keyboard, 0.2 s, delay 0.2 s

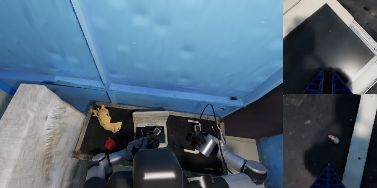R 397 1261 285, -1 91 42, 100 0 3, 1. L 102 1262 283, 35 84 42, 78 0 -63, 15. Camera 1299, 0 88 47, 100 0 0

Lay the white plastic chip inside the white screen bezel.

R> f1 s1 x1
